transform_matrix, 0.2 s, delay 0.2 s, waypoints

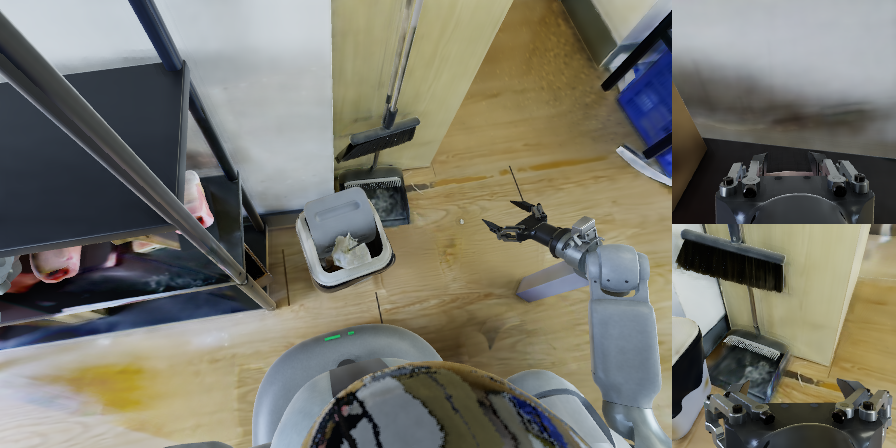R 414 -456 376, 74 31 -59, 38 -93 -1, 97. L 595 621 479, 74 10 -67, 14 -99 0, 45. Camera 122 32 1252, 36 -7 -93, -19 -98 0
right matrix: 0.551 0.378 0.744 0.414 0.219 -0.926 0.309 -0.456 0.805 -0.007 -0.593 0.376; gripper: 0.097
left matrix: 0.661 0.136 0.738 0.595 0.089 -0.991 0.103 0.621 0.745 -0.003 -0.667 0.479; gripper: 0.045

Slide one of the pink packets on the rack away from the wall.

left matrix: 0.663 0.131 0.737 0.560 0.088 -0.991 0.097 0.613 0.743 0.001 -0.669 0.479
